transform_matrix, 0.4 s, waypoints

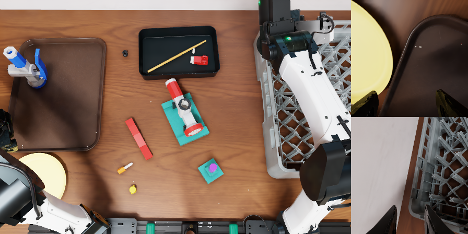R 504 -266 261, 62 -57 -53, -73 -19 -65, 24. L 238 501 109, -3 3 -100, 92 39 -2, 51. Camera 29 38 898, 34 1 -94, 1 -100 0
right matrix: -0.269 -0.734 0.624 0.504 -0.798 -0.193 -0.572 -0.266 0.540 -0.651 -0.533 0.261; gripper: 0.024
left matrix: -0.388 0.921 -0.031 0.238 0.921 0.389 0.029 0.501 0.039 -0.017 -0.999 0.109; gripper: 0.051

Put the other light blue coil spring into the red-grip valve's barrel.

right matrix: -0.272 -0.733 0.623 0.504 -0.797 -0.191 -0.573 -0.266 0.539 -0.653 -0.532 0.261; gripper: 0.025
left matrix: -0.411 0.908 -0.078 0.223 0.889 0.419 0.188 0.568 0.203 0.008 -0.979 0.108; gripper: 0.052
